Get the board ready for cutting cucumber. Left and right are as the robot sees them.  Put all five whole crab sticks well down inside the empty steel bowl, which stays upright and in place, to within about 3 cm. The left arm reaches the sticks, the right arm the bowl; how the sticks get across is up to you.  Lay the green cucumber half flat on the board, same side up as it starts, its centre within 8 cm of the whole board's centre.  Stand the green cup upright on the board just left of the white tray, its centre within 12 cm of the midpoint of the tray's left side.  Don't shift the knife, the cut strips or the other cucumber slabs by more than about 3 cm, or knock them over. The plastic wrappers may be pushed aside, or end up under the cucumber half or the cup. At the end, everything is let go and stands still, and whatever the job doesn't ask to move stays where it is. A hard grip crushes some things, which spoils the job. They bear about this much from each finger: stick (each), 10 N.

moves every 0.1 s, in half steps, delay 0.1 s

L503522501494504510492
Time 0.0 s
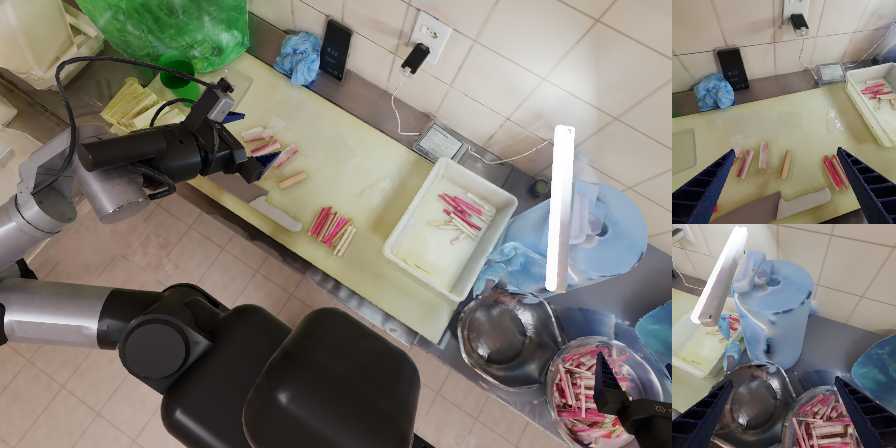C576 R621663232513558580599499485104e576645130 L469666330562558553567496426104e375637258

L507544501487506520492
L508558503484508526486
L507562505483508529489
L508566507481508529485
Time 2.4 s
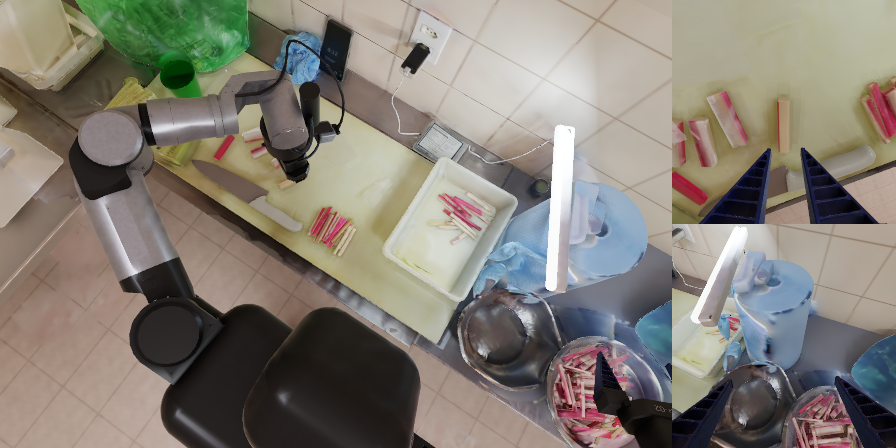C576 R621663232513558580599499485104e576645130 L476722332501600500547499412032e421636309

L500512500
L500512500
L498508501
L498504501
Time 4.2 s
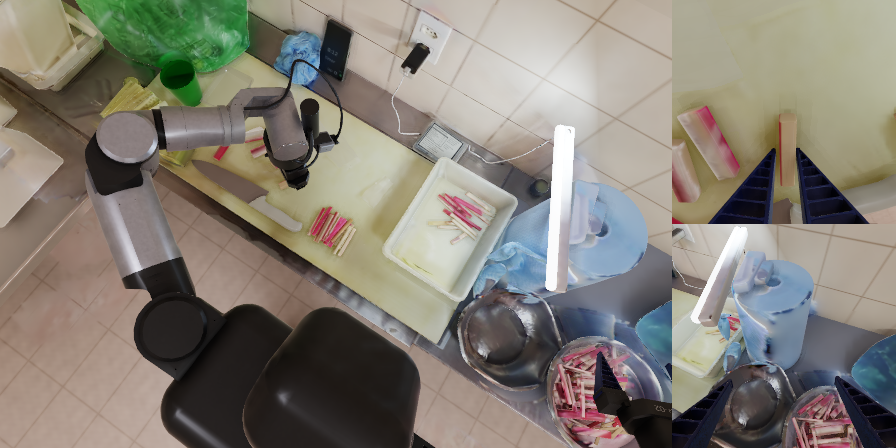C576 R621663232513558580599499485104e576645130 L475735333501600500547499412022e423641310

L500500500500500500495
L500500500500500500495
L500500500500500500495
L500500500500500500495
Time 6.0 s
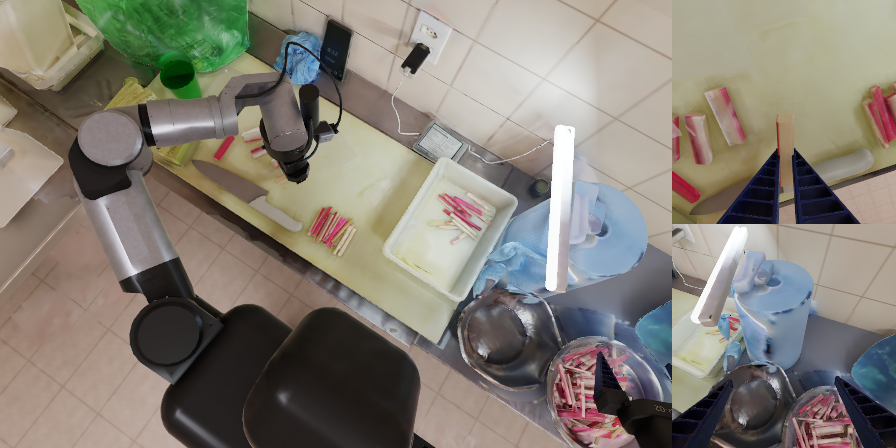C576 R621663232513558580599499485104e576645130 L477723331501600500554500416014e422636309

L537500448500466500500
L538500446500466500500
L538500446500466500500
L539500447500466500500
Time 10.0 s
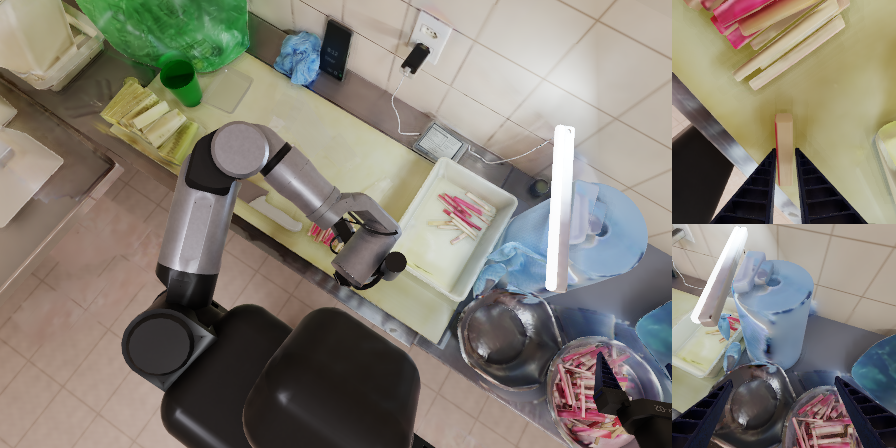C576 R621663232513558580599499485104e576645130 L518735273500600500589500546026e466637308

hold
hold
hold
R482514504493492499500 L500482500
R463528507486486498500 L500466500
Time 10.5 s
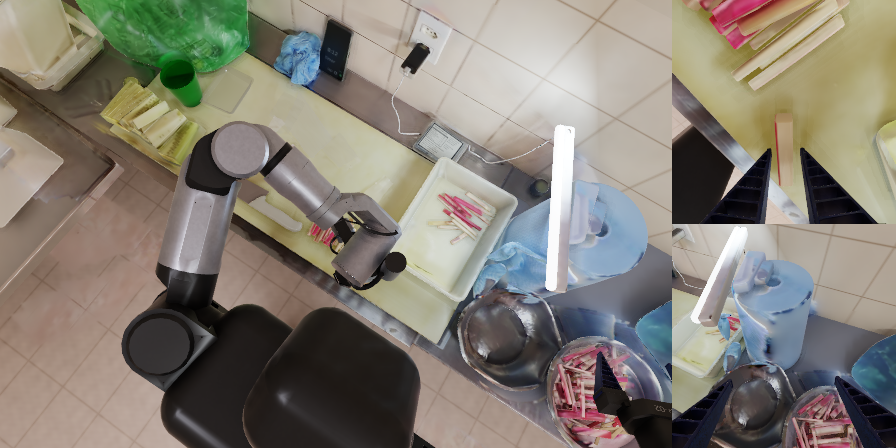C576 R620664232513559580599498486104e576645130 L518735273500600500589500545031e466637308

R449540510479480499492 L499452503
R444542510479478497492 L496448506
R443544510479478497492 L491454518502508499500
R443546510476478496495 L483462529502514499500
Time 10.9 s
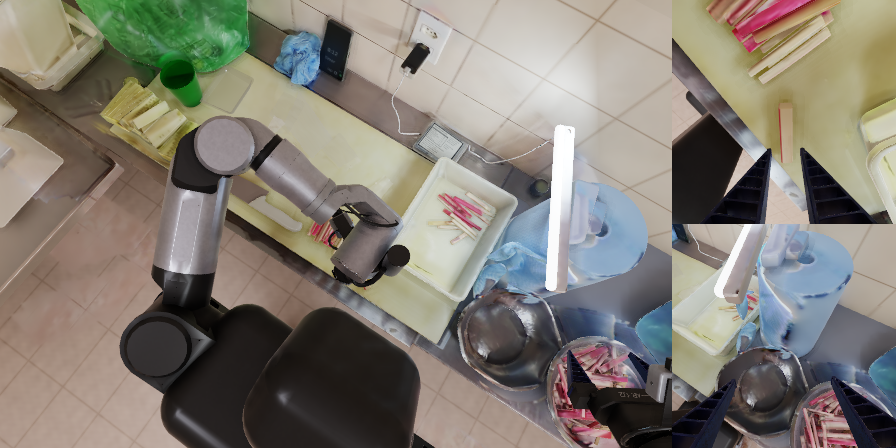C576 R610671234503569572600496500096e579642132 L517725274500600500590500544031e462633308

R443546510476476496493 L474478537500518500500
R443544510477476498495 L472492543500522500500
R444544508477478498494 L468502545500522500500
R444544508477478498495 L468504545500522500500
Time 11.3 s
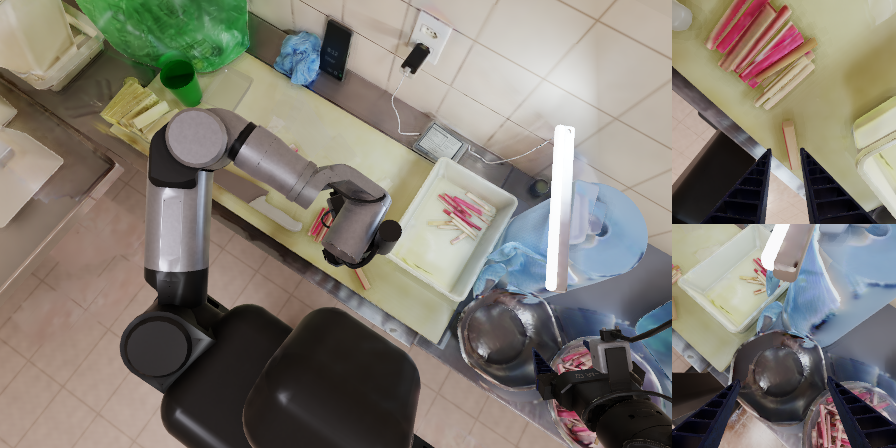C576 R598680237494580560598495517087e583637138 L512721282501600501596499530031e454631309

R443542510476478496493 L467504545498520501500
R444542512476478496495 L468504545498520501500
R444542512478476495493 L469504546500518500500
R444540514479476497495 L469504546501518502500
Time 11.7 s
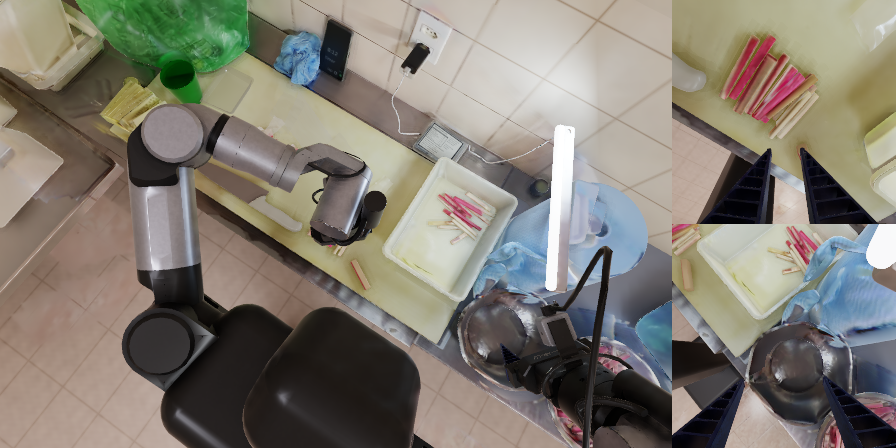C576 R586689239488589544594497534079e588631148 L505722291501600500599499513031e445632311

R442538518481482498494 L468504549501520502500
R443536519484486499500 L470504548500520500500
R443536519493490499493 L468504547500518500500
R444534521497498499495 L468504547500520500500
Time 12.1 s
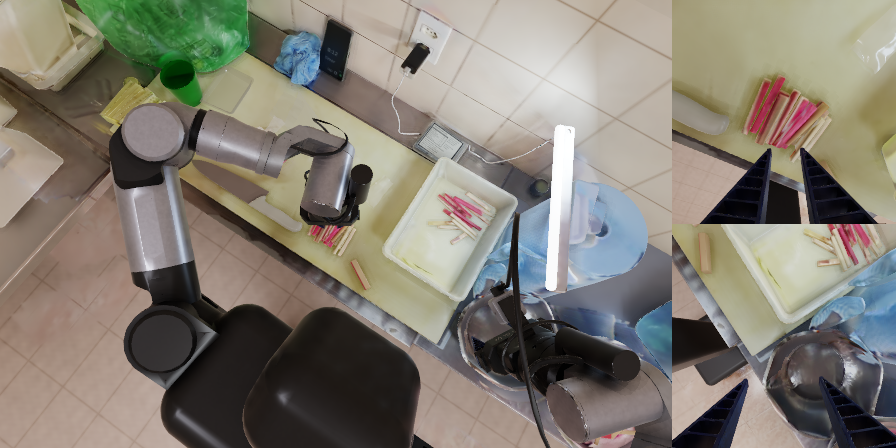C576 R575696244484594531589500545071e593626161 L499722301501600500600499496031e437633311

R441534520498498501493 L468504549500520500500
R443532524500498500495 L468504549501518502500
R444532526500498500493 L468504547501518502500
R442530527498498501495 L468504547500520500500
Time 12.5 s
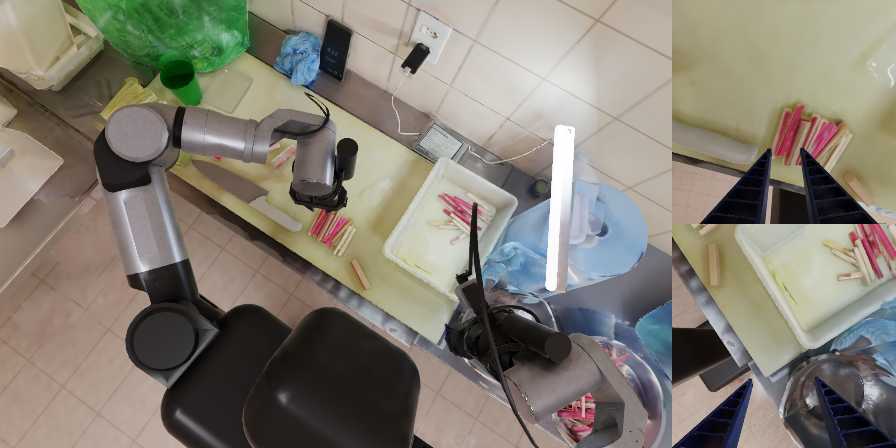C576 R561704250484594531589500545062e595622173 L492723311501600500598499478031e430634310

R444530526498498501494 L468506549500520500500
R444528526 L468506547500518500500
R444528526499498498493 L468504547500518500500
R443528528499498498495 L468504547501520502500
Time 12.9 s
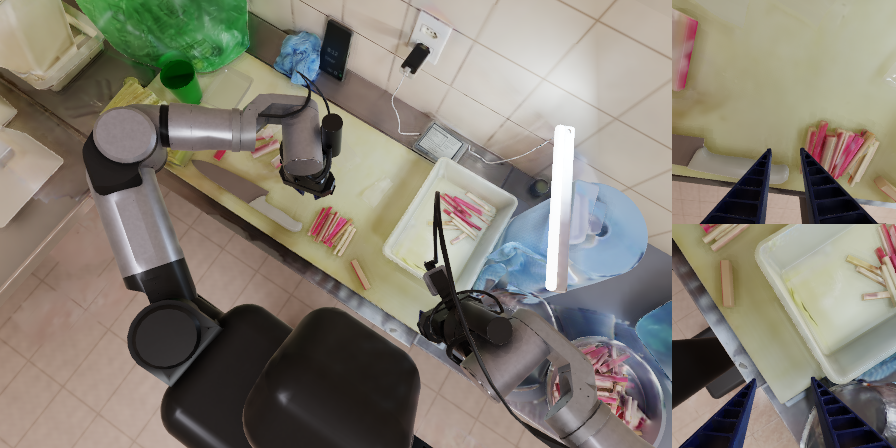C576 R551709255484594531589500545055e595620186 L486723320501600500593499464031e426635310

R443528528500498500493 L468504547501520502500
R445526529500498500495 L468504547500518500500
R445526529498500501493 L466504548500518500500
R443528530500500500495 L468504547500518500500
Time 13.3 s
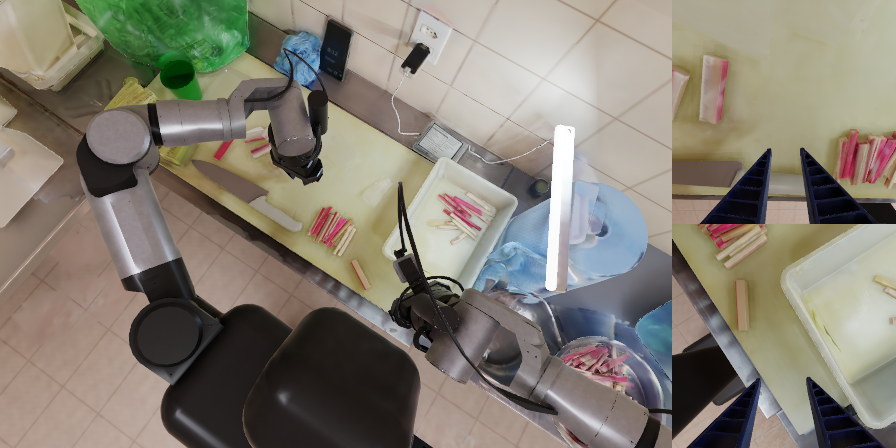C576 R538715262484594530589500545045e590618205 L479724331501600500585499447031e423636309

R444526532500498500494 L468504547498518501500
R447526528 L469502546499518503500
R468514520 L481502529501510502500
R472512516500500500495 L485502523500508500500
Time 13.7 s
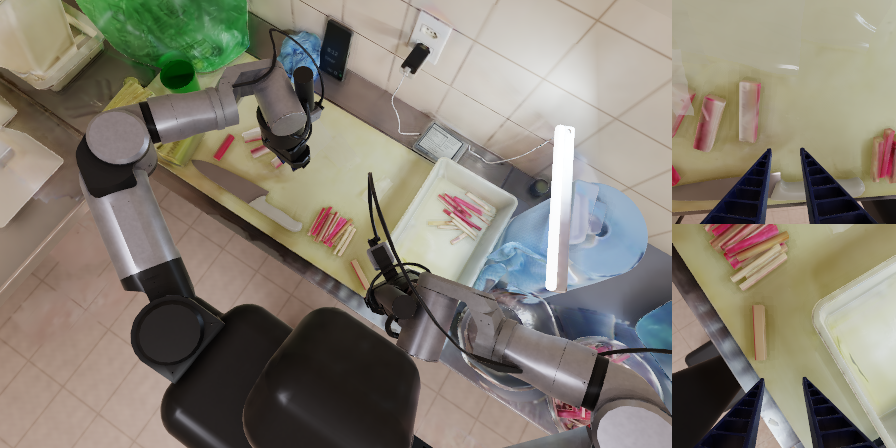C576 R529720267484594530589500546040e584619217 L474724339500600500578499437031e422637309

R469514520500500500495 L481504525500512500500
R469514518 L481502525500510500500
R477508516 L486502520500506500500
R481506512 L488500517500504500500
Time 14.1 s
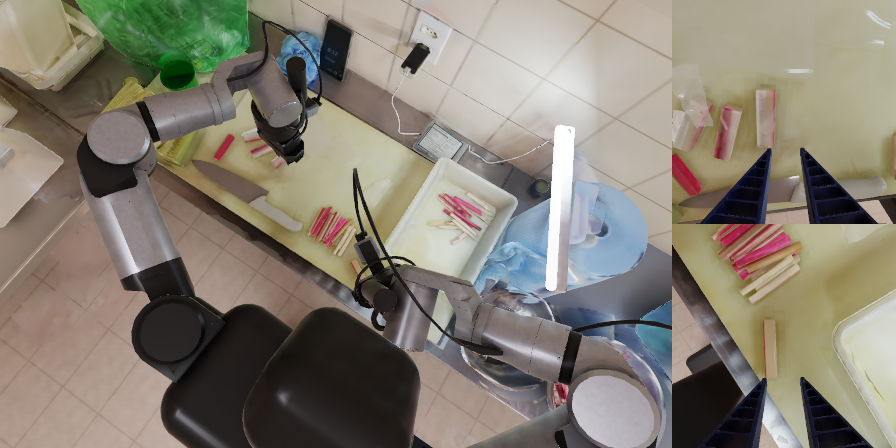C576 R523722270484594530589500546035e580620224 L471725343500600500572499431031e422638310

R483506511 L491500513500506500500
R485506510e498518514 L494500510
R488506508e501518511 L495502507500502500500
R489504505 L496502506
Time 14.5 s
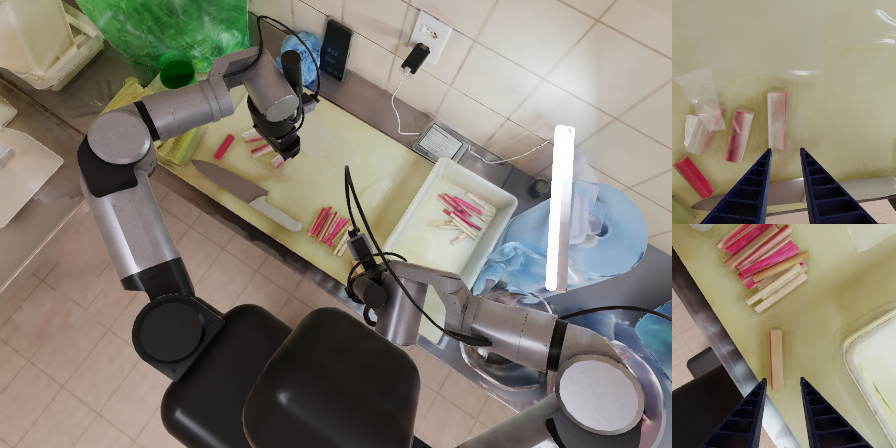C576 R520724272484594530589500546035e578622228 L469725346500600500570500429031e422638310

R491504504 L496500506500504500500
R492504506 L496500506
R492504506 L496500506
R494502505 L496502506500502500500
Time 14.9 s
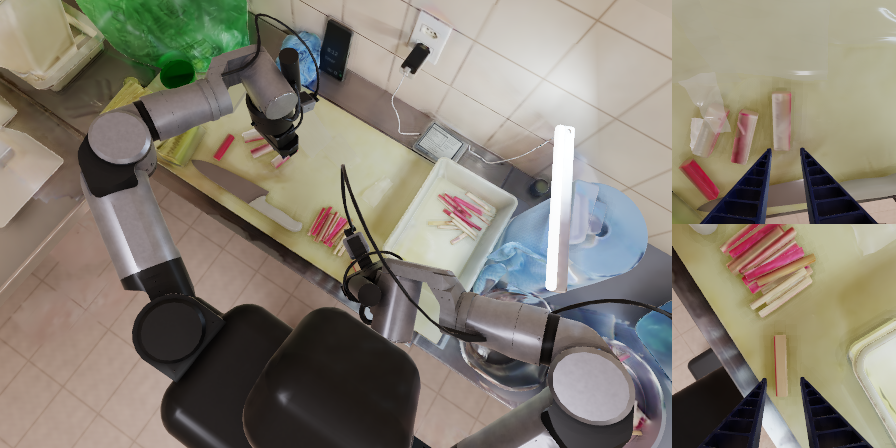C576 R518725273484594530589500546035e577623230 L468725347500600500569500427031e422639310

R497500504e505512502
Re507510501
hold
hold
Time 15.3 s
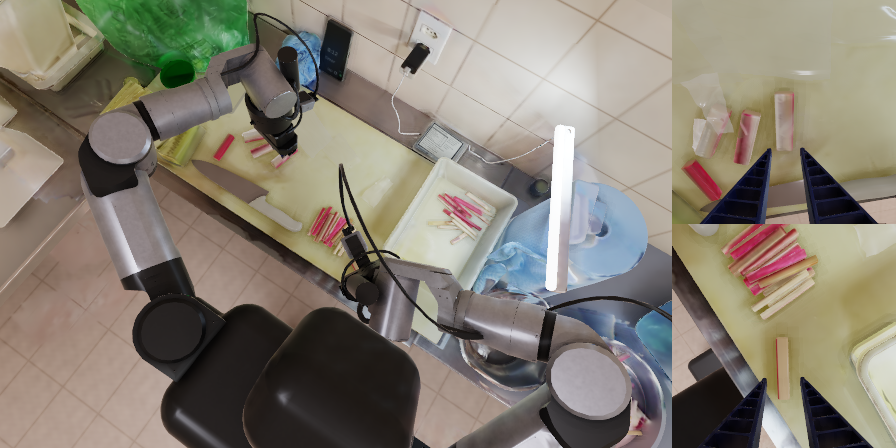C576 R517725273484594530589500546035e577625231 L468725347500600500568500427031e422639310

hold
R499520503 L503522501
R495542503503502501500 L504542503
R496552496 L498550501
R498550492 L496550500
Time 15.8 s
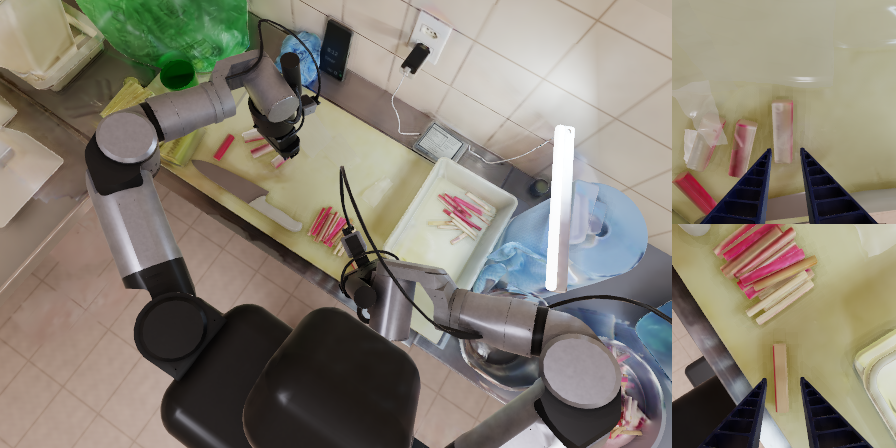C576 R517731275484594532589500545035e577628233 L469732348501600500568499427031e423641310

R499530494497500499495 L497530499500500500495
R500510496497500499495e506518504 L497510499498500501495
R500502500500500500495e508514498 L498500501500500500495
R498502501501500502495 L497500499501498502495
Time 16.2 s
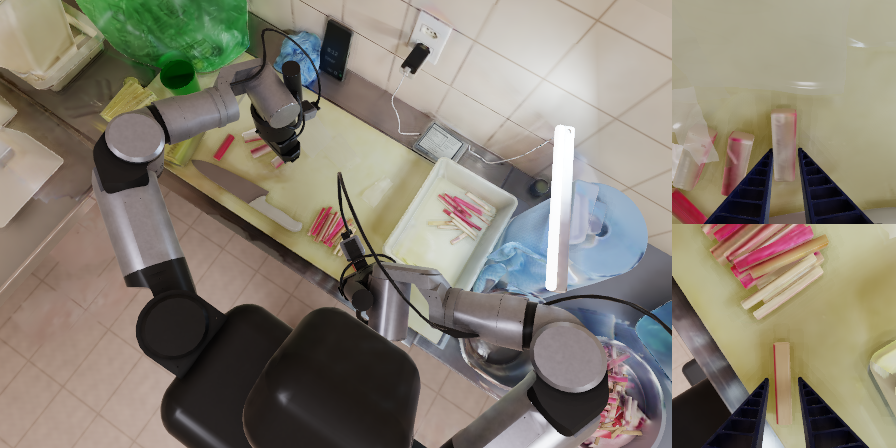C576 R517735274484594531589500546030e577632234 L469735348501600500568499426025e424643311

R499500498500500500495 L499500498501498502495
R498500496498500501495 L499500498500500500495
R499500498498500501495 L499500498500500500495
R501500502500500500495 L499500498500500500495
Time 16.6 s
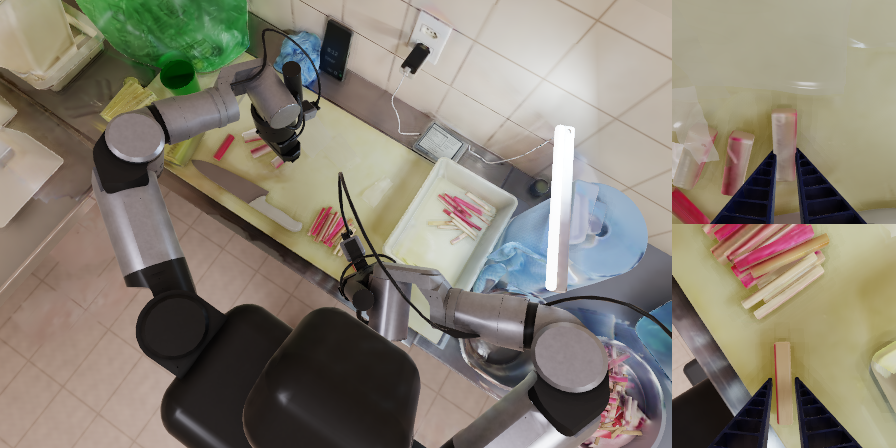C576 R517735274484594530589500546023e577632234 L469735348501600500568500427018e424643311

R500500500500500500495 L500500500500500500495
R500500500500500500495
R500500500500500500495
R500500500500500500495 L500500500500500500508
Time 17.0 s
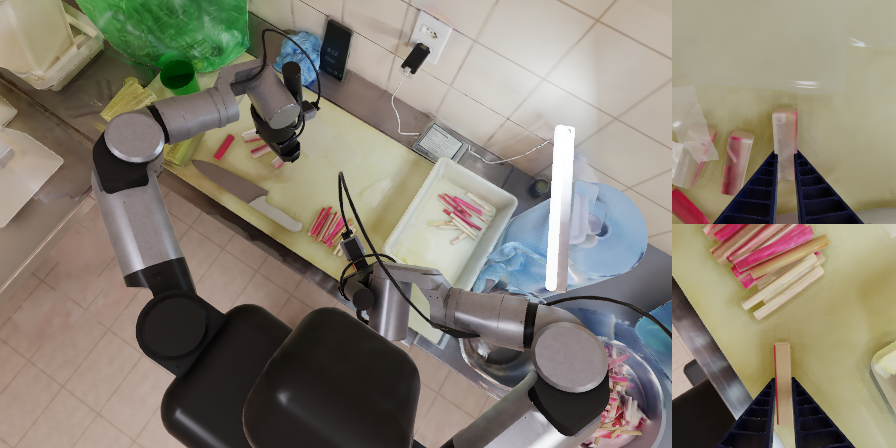C576 R517735274484594531589500545017e577633234 L469735348501600500568500427017e424643311

R500500500500500500495
hold
hold
hold
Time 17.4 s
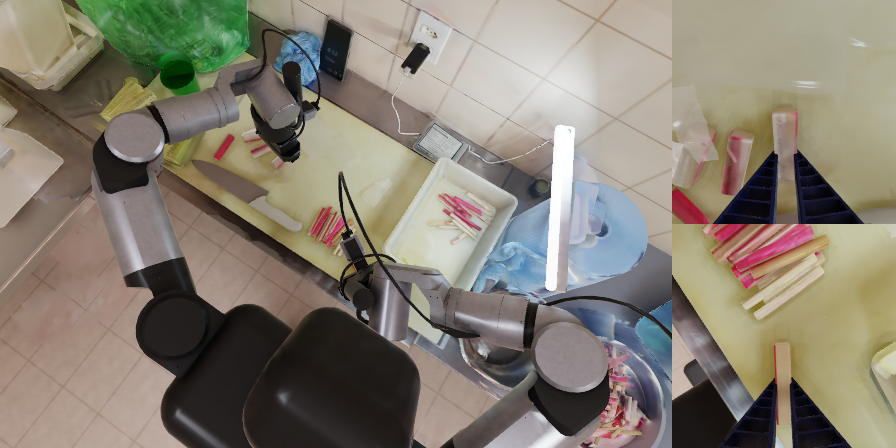C576 R517735274484594530589500545014e577632234 L469735348501600500568500427017e424642311

R500476500 L500476500
R500450500 L500450500
R499438503 L504436503
R499438503 L504438500
R499464503 L503464501
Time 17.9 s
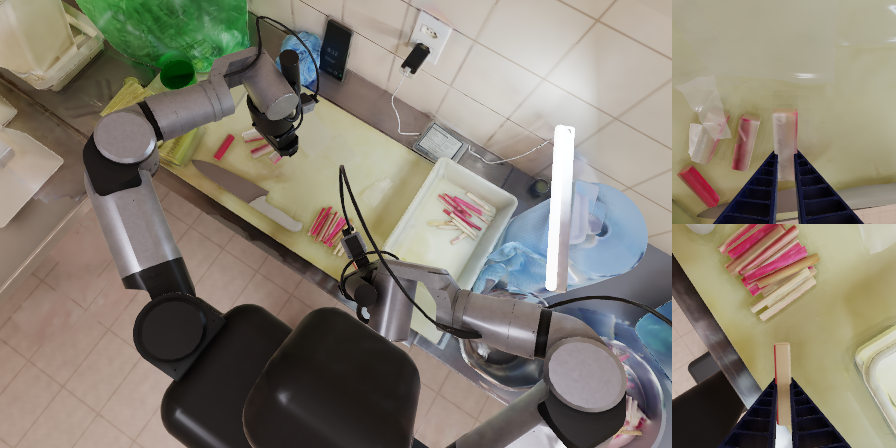C576 R517725274484594530589501545014e578627231 L468726348500600500568500427017e423640310

R499488503 L503488501
hold
hold
R518498487 L512498483500492500500
R539496474 L522498467500484500500
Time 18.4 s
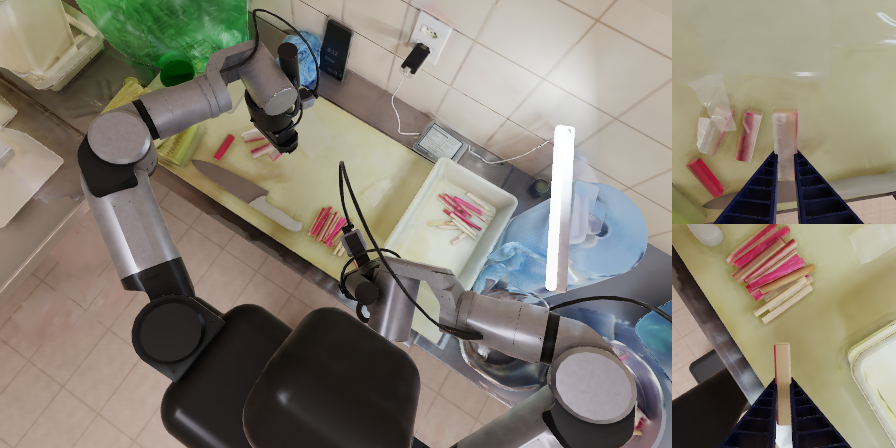C576 R517722274484594531589500545014e579625229 L469723347500600500569500428017e422638310

R553498467 L532498455500482500500
R556498464 L533498450500480500500
R557496463 L534500447500480500500
R555496462 L534500447500478500500
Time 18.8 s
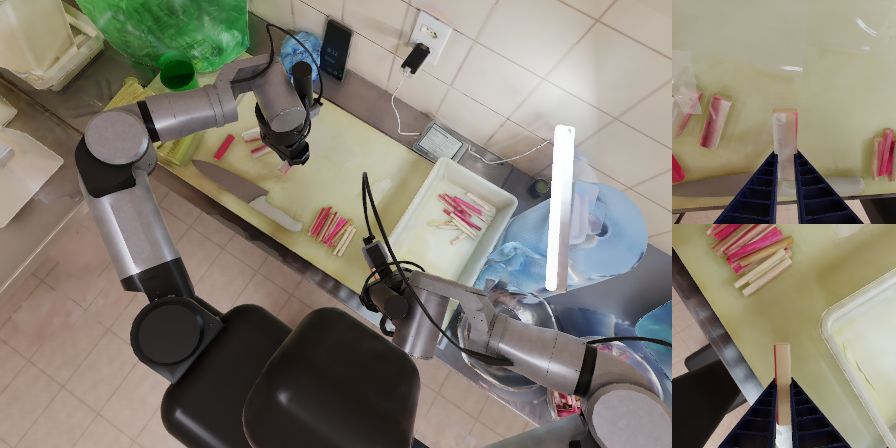C576 R528721268484594531589500546014e587624218 L475723338500600500580500440017e423637309

R555498462 L534500447500478500500
R557498461 L535500449500480500500
R557496461 L534500447500480500500
R557496461 L534500447500478500500
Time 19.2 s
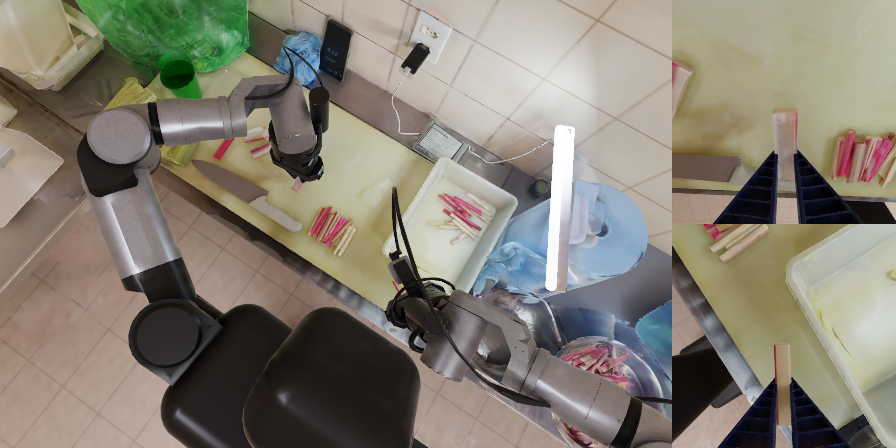C576 R541720260484594531589500546014e594624202 L482723327500600500590500456017e425636310

R556496464 L534500447500478500500
R556498464 L534500447500478500500
R558498465 L534500447502480499500
R562498467 L535500449502480499500
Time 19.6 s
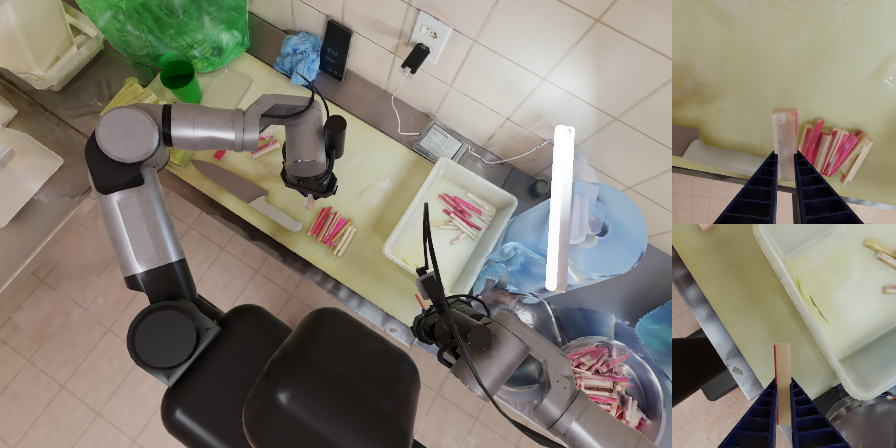C576 R553718253484594531589500546014e597625185 L489722316500600500596500473017e429635310

R565496474 L534500447500478500500
R567496478 L534498447500478500500
R568498484 L534498447500480500500
R568500489 L534500447500480500500
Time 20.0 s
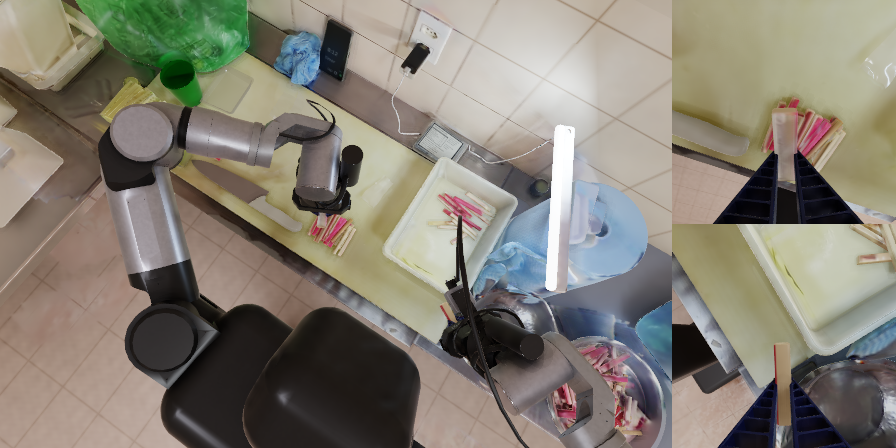C576 R566718247484594531588500547014e597627171 L496722305500600500600500491017e435634311

R570498492 L536498447499478498500
R572498493 L536498447499478498500
R572498493 L536498447500478500500
R571500494 L536498447500478500500
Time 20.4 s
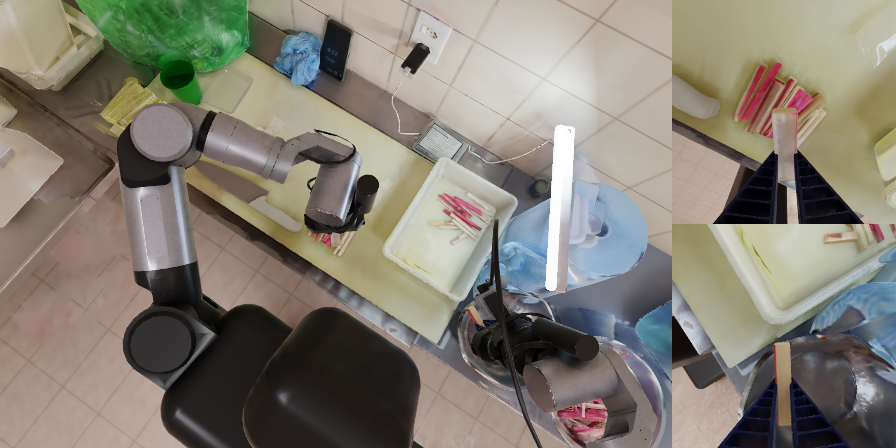C576 R581717246484594531588500547014e596628165 L503722294500600500600500509017e443633311

R571502494 L536498447499478498500
R572502493 L534498447500478500500
R570514492 L534498447500480500500
R566528494 L536498447501480497500
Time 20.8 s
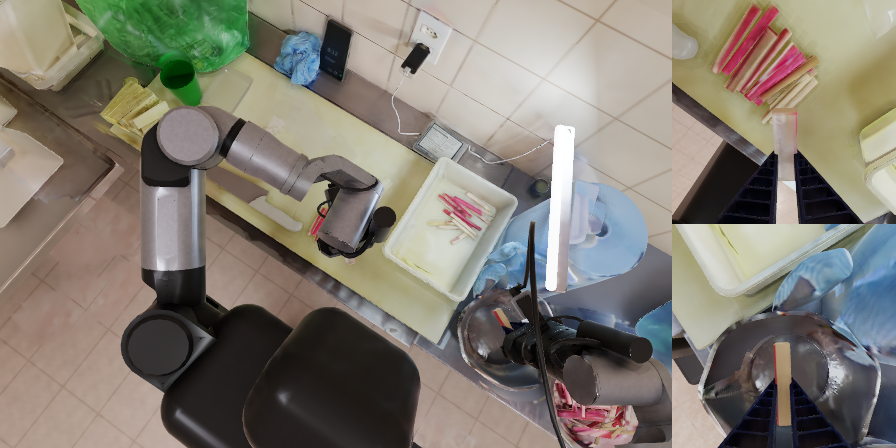C576 R597718244484594531589500546014e596629165 L511722282500600500596500529017e454632309

R547548497 L534508447502474499500
R532558497 L532516453500474500500
R515538495 L518512473500486500500
R509534496 L510520488
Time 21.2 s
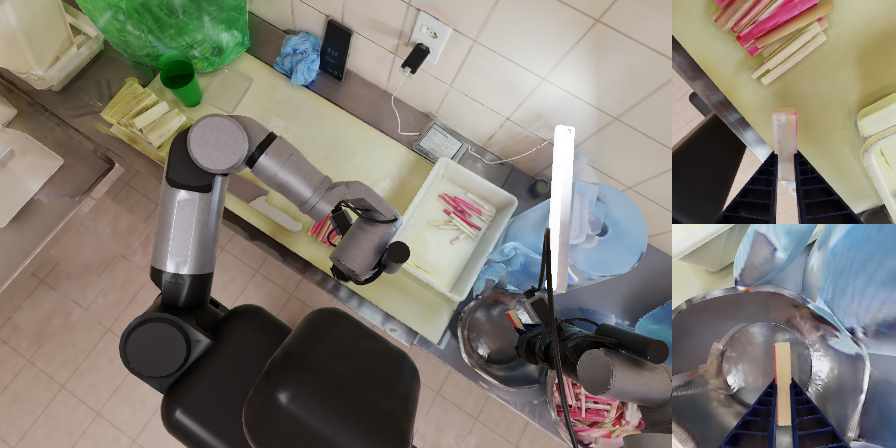C576 R604726244484594531589500546014e597631167 L517724273500600500590500543017e462632307

R507538501 L511530490
R505540497 L507530488498498501500
R506530499 L505522493
R504524498 L504520498
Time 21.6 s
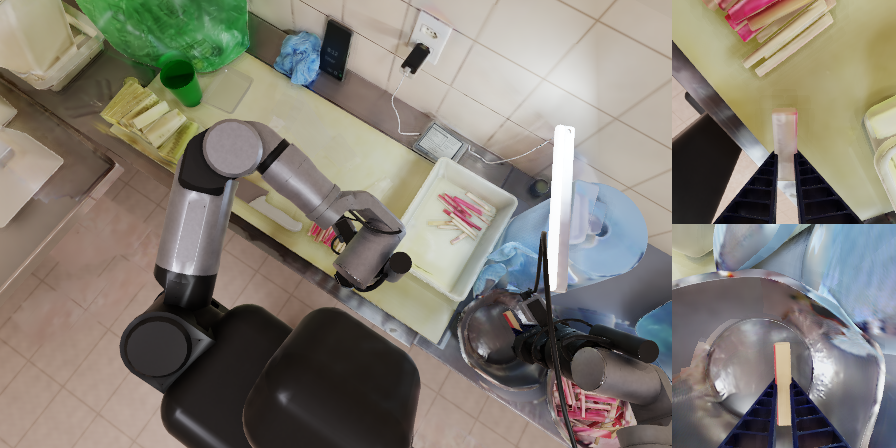C576 R605733244484594531589500546014e598633170 L519730271500600500590500545017e466634307

R504520498 L502518499
R504518500 L502516499
R504516500 L502512499
R502514499 L501510502
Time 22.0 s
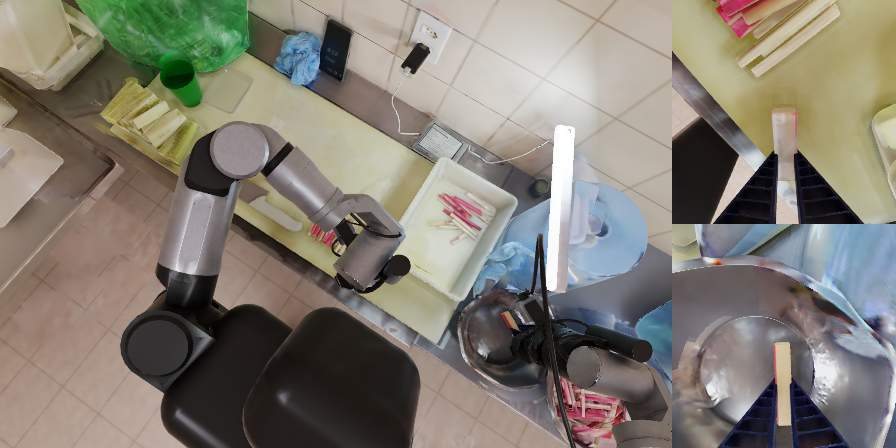C576 R606737244484594531589500546014e599634171 L519733271500600500590500545017e467636307

R502512499 L501510502
R502512499 L503510501
R504512500 L502510499
R502508499 L502508499
